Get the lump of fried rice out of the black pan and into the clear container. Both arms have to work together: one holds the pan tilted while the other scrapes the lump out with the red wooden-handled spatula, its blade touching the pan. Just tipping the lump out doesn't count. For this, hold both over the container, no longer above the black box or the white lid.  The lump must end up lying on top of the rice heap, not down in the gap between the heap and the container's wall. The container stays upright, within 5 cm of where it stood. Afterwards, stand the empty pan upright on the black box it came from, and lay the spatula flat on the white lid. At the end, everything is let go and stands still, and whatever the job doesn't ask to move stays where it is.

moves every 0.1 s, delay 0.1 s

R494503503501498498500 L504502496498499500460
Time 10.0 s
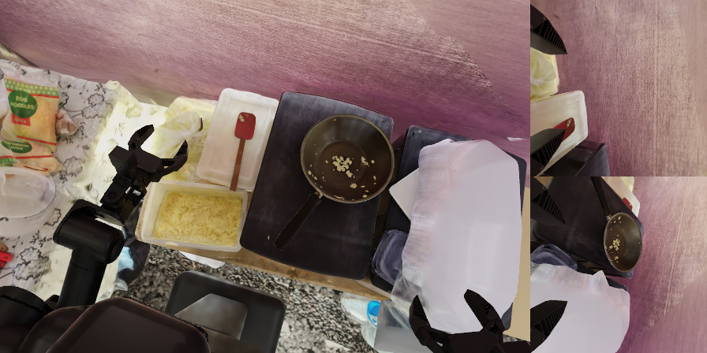C575 R586669238493560580599498510094e544672137 L441701335541527587591501457095e387696202

R488507505503496495500 L508505492497498501460
R473516510505492490500 L520509484494497502460e497500501
R462522514507489486500 L527513476491495502465e500501503
R453526517507486485500 L534514471490496503481
R451528517507486485500e456479475 L536514471489495502490
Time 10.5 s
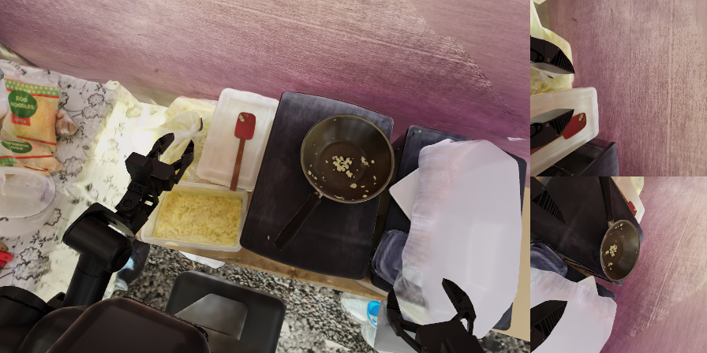C575 R577673243493554584596482520094e531674134 L446706329534536587593501464050e387696202

R450528518508485485500e469471474 L536513471489495502500
R450530515507485485500 L536512472489495502500e526505505
R451531516508485486500 L535513472489494502500e526503506
R450529517508486486500e509482489 L535514473490495503500
R453528516508487486500e522482490 L535515472489495502500
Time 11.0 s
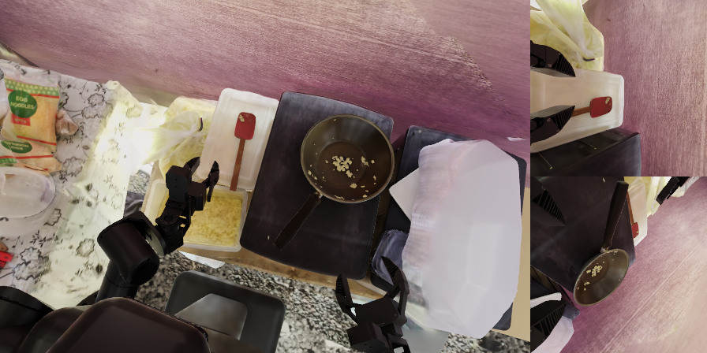C575 R554686252486544589577449537094e516666125 L462713315521554582597500475041e402698203

R452528513506485486500 L532515473489495502500
R466521510504489490500 L523510482493497502500
R478512508503494494500e519497501 L516507489496499501500
R490505504502497497500e516494499 L508503496
R494504499 L504501499e498501506
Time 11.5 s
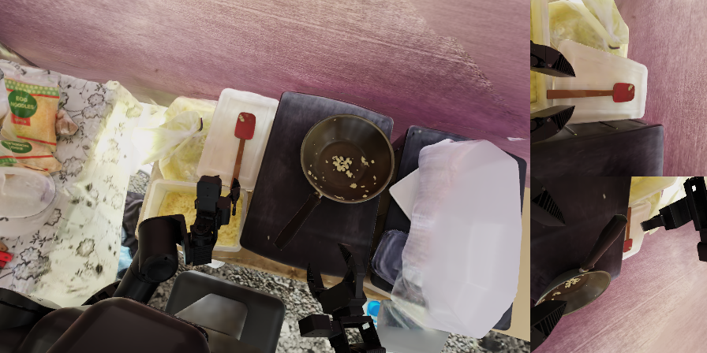C575 R536696259479537591556429542094e526662123 L475720304513567574598500482041e408699209

R499502499
hold
hold
hold
R499502503502499498466 L501504504
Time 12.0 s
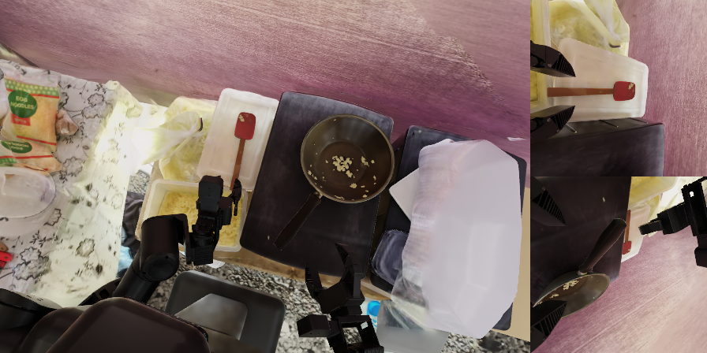C575 R535696259478537590555429543094e528661123 L476720304513567573598500482041e408699211

R498504505505498495466 L502507509
R496508512510495490470 L503514519
R494512516513493486484e520514514 L504520528e490502533
R494514519515492484500e522518518 L504524534e488501540
R493515519515491483500 L504525536
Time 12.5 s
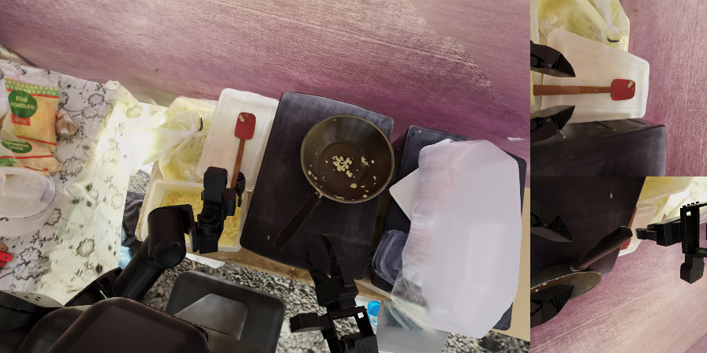C575 R533700264476527593539414534061e532666127 L478727312514567573598499483041e406700218

R493513521513493485500 L507524531
R493511523511494488500 L505523528
R492507526507496494500 L503520519e493496526
R492505528503499498500 L502517511e488496524
R491503528 L500515507
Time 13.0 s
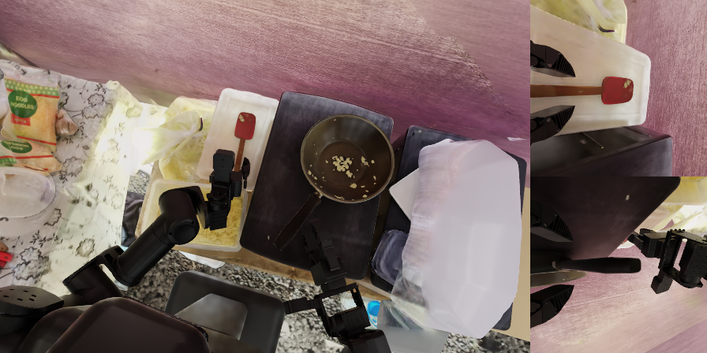C575 R530706274471515594517404521061e538675137 L480737325514567573598499483041e405699230

R491502527 L502513504
R494501521 L501510502
R496500514 L500507501e492497513
R499500507 L500503501e492497513
R500500503 L499501502
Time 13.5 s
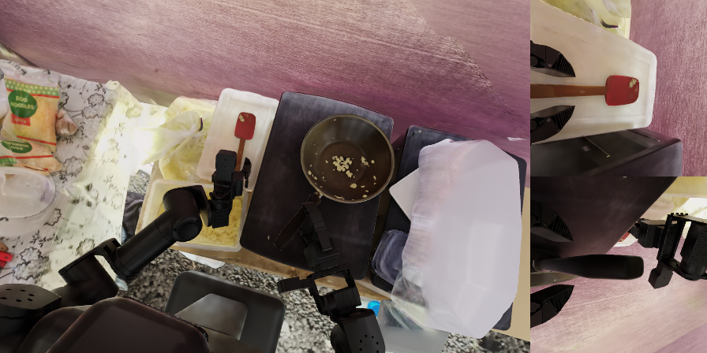C575 R526707285470514594517403520061e538682145 L481743326513567573598499483041e402698235

hold
hold
hold
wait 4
R500500500500500500460 L500500500500499500460
R500500500500500500460 L500500500500499500460
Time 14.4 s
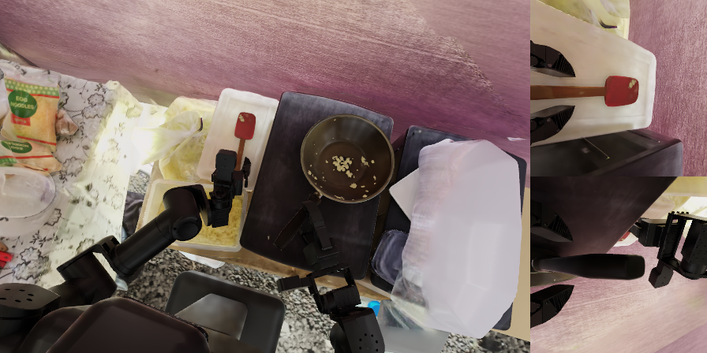C575 R526707285471514595517403520057e538683146 L481743327513567573598500483036e401698237

R500500500500500500460 L500500500500500501469
R500500500500500500467 L499501500500500501483
R500500500500500500478 L499501500500500500483
R500500500500500500480 L499501500500500500483
R500500500500500500480
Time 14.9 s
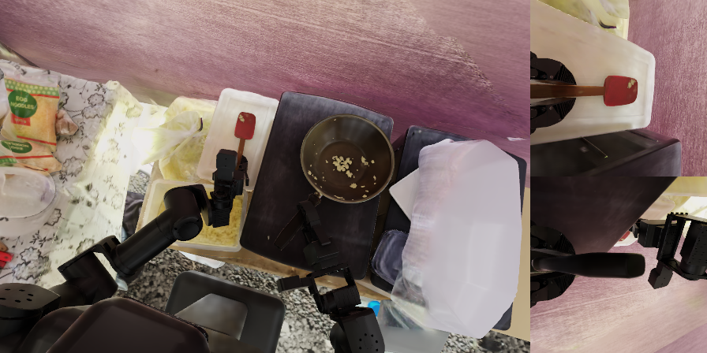C575 R526707285471514595517403519022e538683146 L481742327513567573599500483018e401698237

R500500500500500500480
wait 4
L500497499
L499494499
R500497500 L493485498500504500490
R500493500501500499490 L488476498500506499490e472494512
R498488497503497499490 L480468500501507499490e463491512
R495483495505494498490 L477465499502509499490
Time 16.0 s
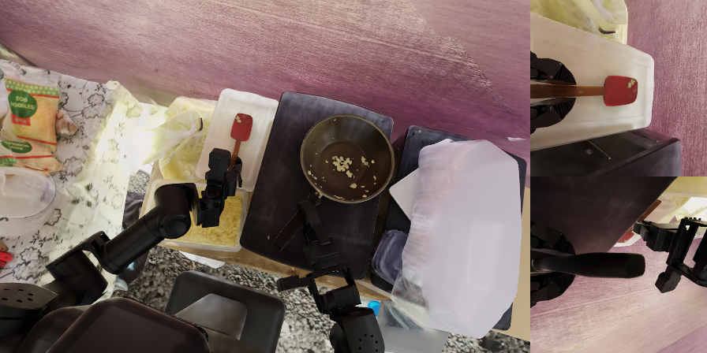C575 R526707285470514594516403520022e539682146 L476738325516568571597500477018e394696238

R492482493504489499490 L470463498502510499490
R490482491504485499490 L465464497501511499490
R489484489504481499490 L463465498501513500490
R487486488503479500490 L462467499501514501490
R486488487502478500490 L460472500501515503490
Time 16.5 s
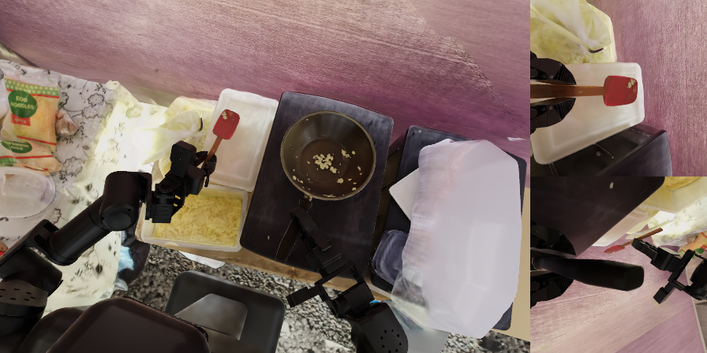C575 R519702279447512584509402520022e551678150 L459723323531569566590500457018e370686242

R485488487502477501490 L459475500500517504490
R485488487501477501490 L458479500499519505490
R486488488501477501490 L457481502500519505490e456443501
R485487487501477501490 L456483502500519506490e461438498
R485486487501478501490 L457484500499520506490
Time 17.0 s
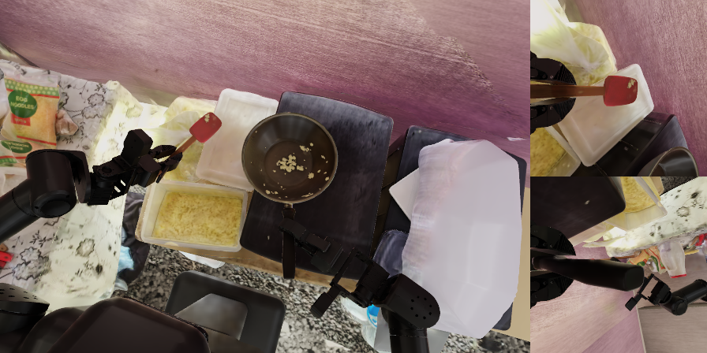C575 R512700272420513559501403522022e568672163 L440715322544572553573504432018e347663244

R485484486500479499490 L457484500499520506490
R485483484498478498490 L456486500498520507490
R485481483497478497490 L459489497498520507490
R484481482496479496490 L459489496498519506490
R484480481496479496490 L464490492498518505490
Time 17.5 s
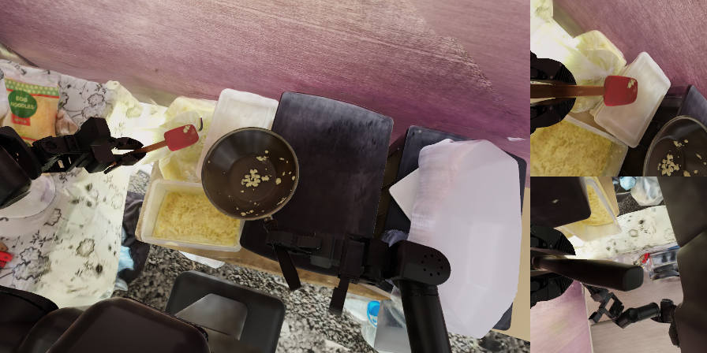C575 R503695261404520518485405526022e577667185 L417707321552580529538508408018e335640239

R483480480495478496490 L466491491498518505490
R483480480495479496490 L471494487498519505490
R483481480495479495490 L473495485498520505490
R482484483494481493490 L475496482498520505490
R481485487494484492490 L474496482499519505490
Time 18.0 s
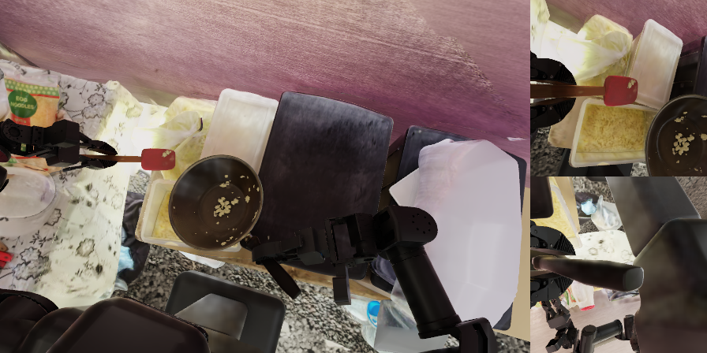C575 R495689250407531480464411527022e581659203 L401704313550587506502506400018e334640233

R479490493493488489490 L477497482498519505490
R477493497492491487490 L479497483498519505490
R475498502492495484490 L488500484499516504490
R474500506493498483490 L496503484499512503490
R475500507493499483490 L509507484499508502490
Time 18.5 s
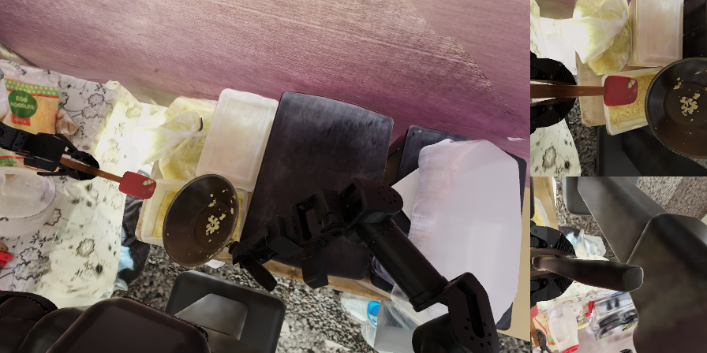C575 R486689249421548462440426531022e580652216 L391704305541590490472502404018e333639232

R475499506493499483490 L519509485500506501490
R481499504495499488490 L528512484500504500490
R487497502497499493490 L533514485
R493496501 L534515484
R496494500 L533514484
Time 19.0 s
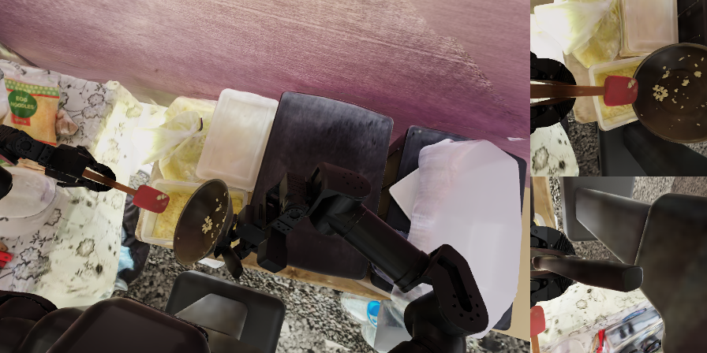C575 R477692252437563455422449538022e575649227 L400709299538591486465501406018e333638233

R497494500 L524510487
R498494500 L516506491
R498495500 L508502495
R498495500 L505500497
R498496500 L503499498
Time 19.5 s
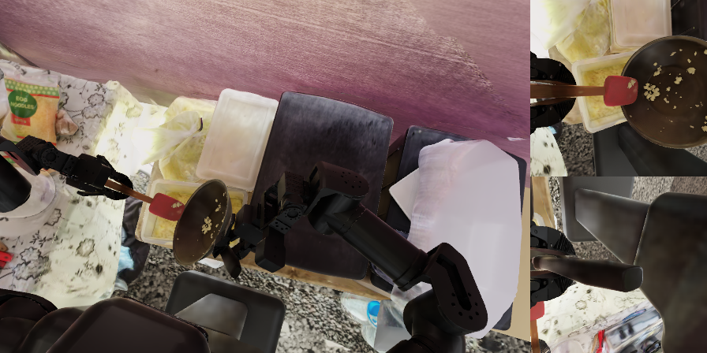C575 R476692252437564455422450538022e575648227 L409714294538591486464500407018e334636238

R498496500 L502499499
R499498500 L502499499
L502499499
L502499499
hold
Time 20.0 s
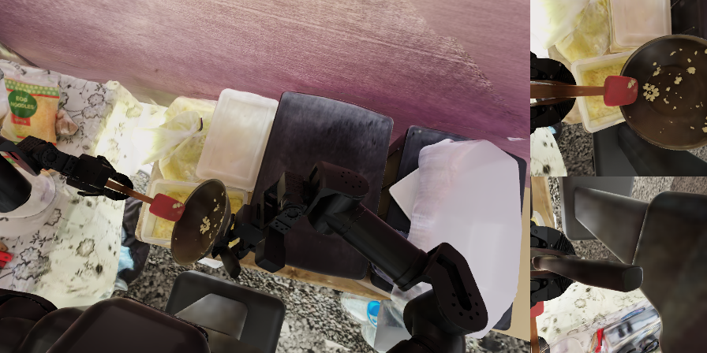C575 R476691252437563455422449537022e575648227 L410714294538591485464500407018e334636238

hold
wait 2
L505499498
L509499496499499500490
L519499491499499501490
L528499488499499502490
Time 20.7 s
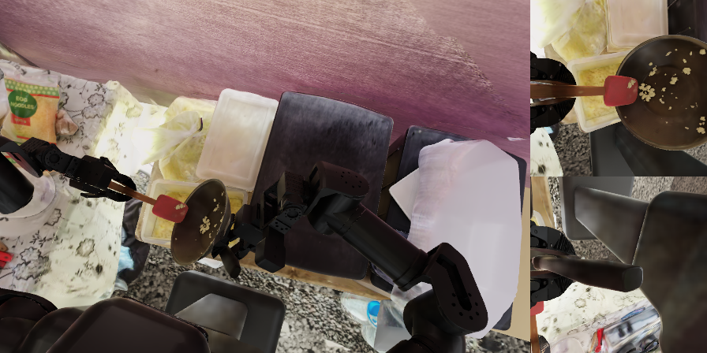C575 R476691252437563455422449537022e575648227 L412714293539591485464500407018e334636238

L533499484498499502490
L533499484498499502490
L528501486
L523503489499500502490
L513507493
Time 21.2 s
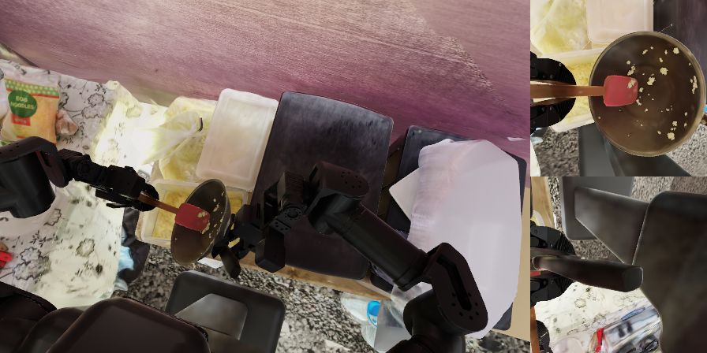C575 R476691252437563455422449537022e575648227 L429713286538591484468497405018e339626253

L506509496
L501511498
L498512499
L493513501500500502490
L489513503
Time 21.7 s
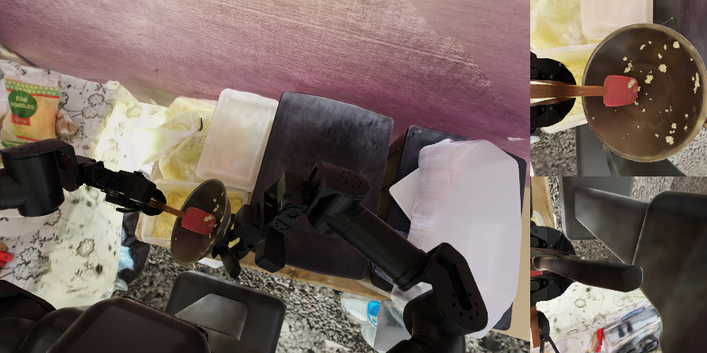C575 R476691252437563455422449537022e575648227 L431717285537592484468496405018e342622259

L487514503501500503490
L487513502500500503490
L487511503501500504490
L486511504501500506490
L485505504502500507490
